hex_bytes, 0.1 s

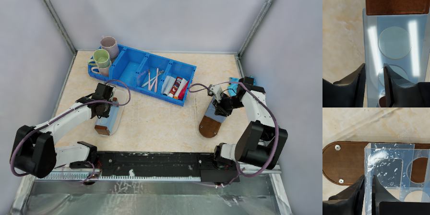R 292 763 411, -49 83 27, 48 0 88, 11. L -293 804 427, -18 82 54, 94 31 -16, 25. Camera 874, 2 87 49, 100 -2 0

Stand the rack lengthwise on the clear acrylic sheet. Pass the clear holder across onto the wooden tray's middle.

7FD7FD803800800800FFF7FC8037FE800800800FFF
